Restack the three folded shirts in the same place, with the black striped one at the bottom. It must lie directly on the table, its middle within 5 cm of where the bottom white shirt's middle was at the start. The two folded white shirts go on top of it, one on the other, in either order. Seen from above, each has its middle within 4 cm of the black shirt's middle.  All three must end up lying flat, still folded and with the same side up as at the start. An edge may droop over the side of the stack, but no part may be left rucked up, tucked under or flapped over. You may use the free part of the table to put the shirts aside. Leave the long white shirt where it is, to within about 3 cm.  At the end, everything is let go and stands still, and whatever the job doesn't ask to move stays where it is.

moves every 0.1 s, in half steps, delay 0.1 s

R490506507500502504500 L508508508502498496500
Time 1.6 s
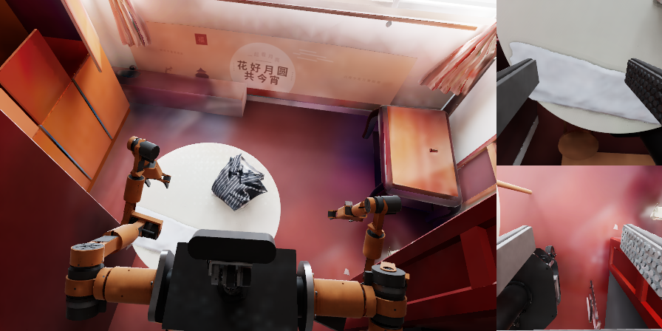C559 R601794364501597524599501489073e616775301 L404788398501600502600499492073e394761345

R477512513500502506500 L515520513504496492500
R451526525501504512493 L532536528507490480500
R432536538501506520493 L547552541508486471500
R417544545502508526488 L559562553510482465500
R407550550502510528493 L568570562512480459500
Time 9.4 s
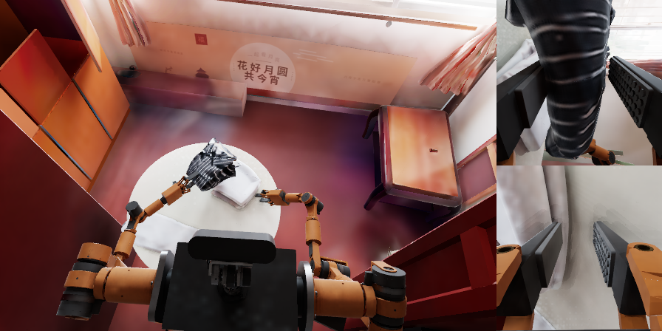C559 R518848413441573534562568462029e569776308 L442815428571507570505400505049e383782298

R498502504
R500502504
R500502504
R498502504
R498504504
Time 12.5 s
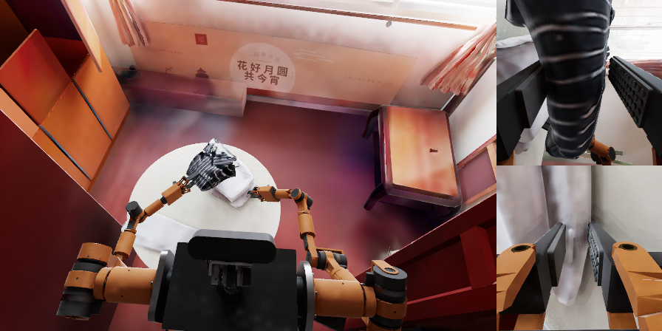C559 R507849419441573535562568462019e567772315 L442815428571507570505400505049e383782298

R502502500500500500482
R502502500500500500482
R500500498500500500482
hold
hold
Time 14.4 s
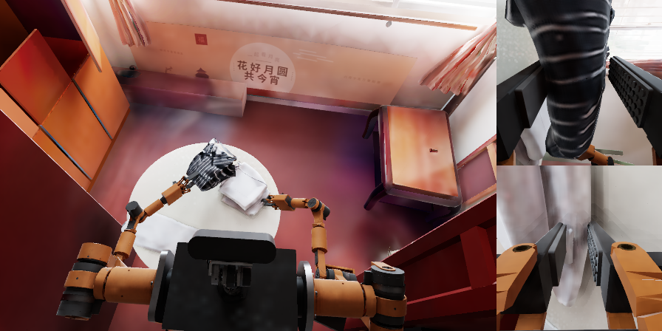C559 R525848406441573535563568462018e575780300 L442815428571507570505400505049e383782298

R554500461
R554502461
R554502461
R554500461
R554500461
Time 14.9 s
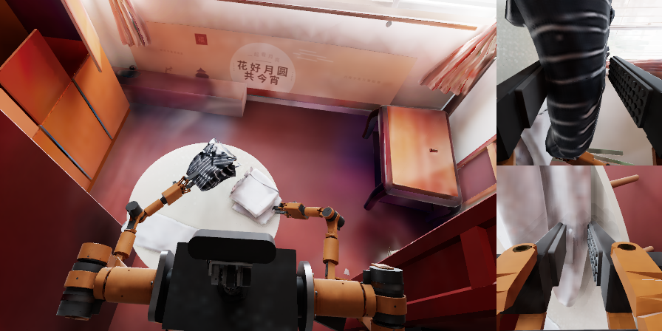C559 R540848395441573535562568462018e583783289 L442815428571507570505400505049e383782298

R554502461
R554500463
R554500463500498500490
R542500469
R533500478
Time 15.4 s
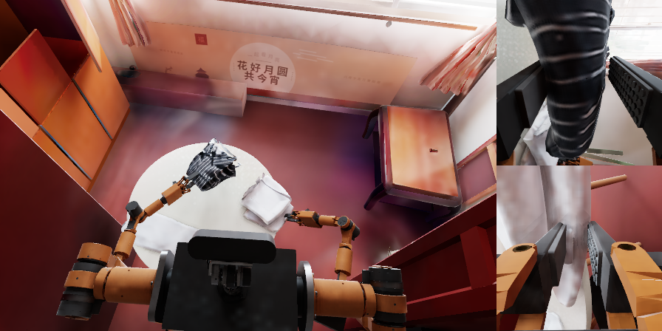C559 R554848385441573534563568462018e590784281 L442815428571507570505400505049e383782298

R515500489
hold
hold
hold
hold
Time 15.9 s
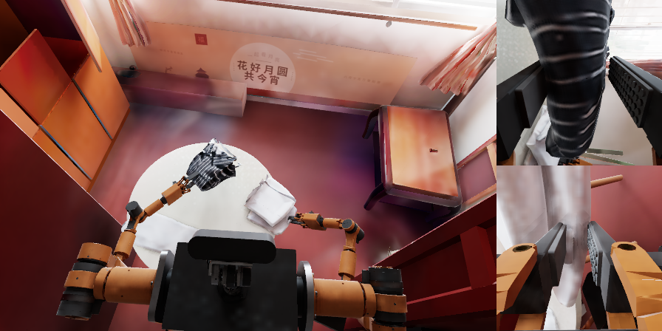C559 R557848383441573534563568462018e593784278 L442815428571507570505400505049e383782298

R500496502500500500509
R500496502
R500498498500500502514
R502498498500502502508
R510500495509506513512
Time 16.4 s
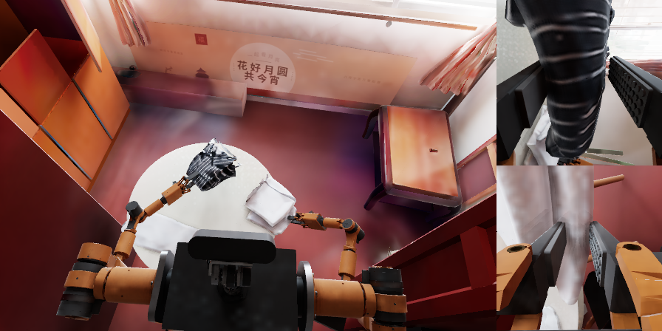C559 R557848383441573534562569462025e593784277 L442815428571507570505400505049e383782298

R517502489515510523507
R517510485522516533518
R511512489528520540515
R502516492529522542522
R494516496530522540515
